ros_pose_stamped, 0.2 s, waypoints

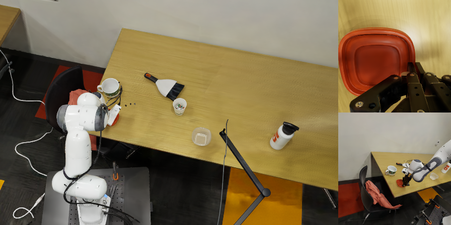R 507 -38 37, -1 0 -100, -89 45 1, 7. Camera -403 -391 1928, 45 -3 -89, -7 -100 0
pose: {position: {x: 0.5069, y: -0.0377, z: 0.0368}, orientation: {x: 0.523, y: -0.852, z: -0.002, w: 0.003}}
gripper: {position: 0.0065}

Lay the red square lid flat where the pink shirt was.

pose: {position: {x: 0.5076, y: -0.0385, z: 0.0338}, orientation: {x: 0.523, y: -0.852, z: -0.001, w: 0.003}}
gripper: {position: 0.0000}
